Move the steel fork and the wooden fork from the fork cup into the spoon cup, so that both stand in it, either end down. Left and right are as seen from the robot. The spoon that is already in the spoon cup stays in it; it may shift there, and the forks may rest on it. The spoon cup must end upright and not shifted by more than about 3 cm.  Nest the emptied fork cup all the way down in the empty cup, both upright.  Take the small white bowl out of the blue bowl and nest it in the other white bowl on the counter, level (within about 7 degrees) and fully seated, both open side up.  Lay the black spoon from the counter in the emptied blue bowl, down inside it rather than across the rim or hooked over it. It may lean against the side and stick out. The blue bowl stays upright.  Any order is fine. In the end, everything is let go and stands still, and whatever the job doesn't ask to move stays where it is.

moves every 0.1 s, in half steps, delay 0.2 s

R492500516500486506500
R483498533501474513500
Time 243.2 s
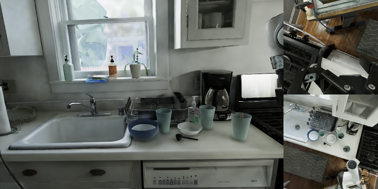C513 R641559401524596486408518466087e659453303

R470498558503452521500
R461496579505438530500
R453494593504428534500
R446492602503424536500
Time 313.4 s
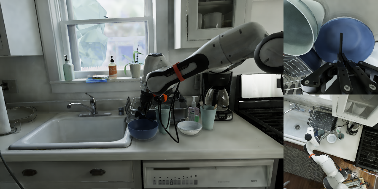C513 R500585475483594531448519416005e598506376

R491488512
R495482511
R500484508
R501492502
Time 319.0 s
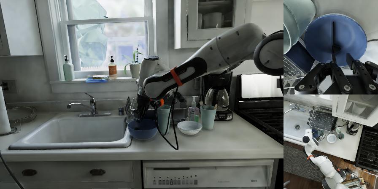C513 R494584469481592534448520417031e597503372

R510432397
R530452423
R555488481
R571512529
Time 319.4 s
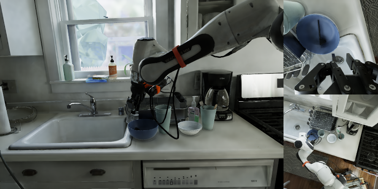C513 R490568453482593533448520417031e598490364

R575530567
R572540589
R552536580
R530534566501494504500
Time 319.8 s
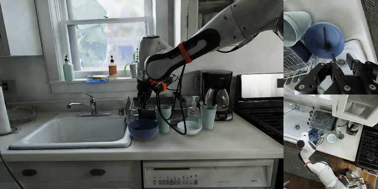C513 R499568457486593532447520418031e602486365

R505524536500494506500
R488514515498492506500
R478506505498492506500
R477500500498492506500
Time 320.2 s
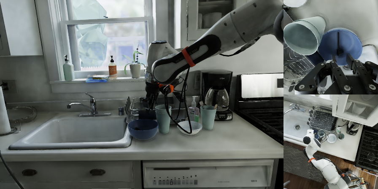C513 R508572468487593533447522418031e604487369

R477502500498494506500
R480502499498494506500
R482504499498496506500
R485504500498496506500
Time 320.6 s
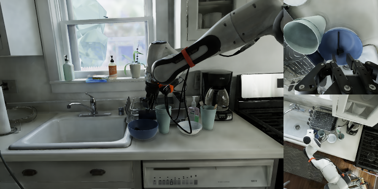C513 R507572468486593533448522418031e604488369

R493504502
hold
hold
hold
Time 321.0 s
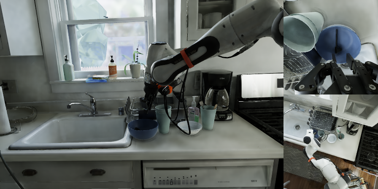C513 R505573468483593532449520416031e604489370

hold
hold
hold
hold
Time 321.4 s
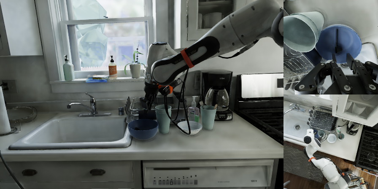C513 R505573468483593532449520416031e604489370

hold
hold
hold
hold
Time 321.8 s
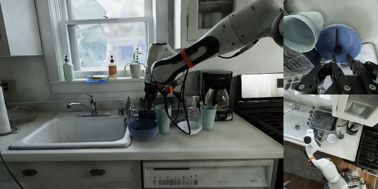C513 R505573468483593532449520416031e604489370

hold
hold
hold
hold
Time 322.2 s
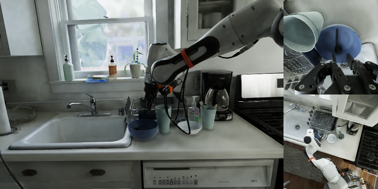C513 R505573468483593532449520416031e604489370

hold
hold
hold
hold
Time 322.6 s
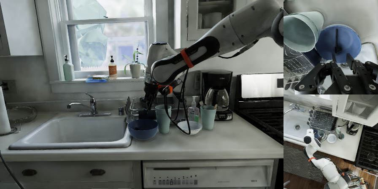C513 R505573468483593532449520416031e604489370

done
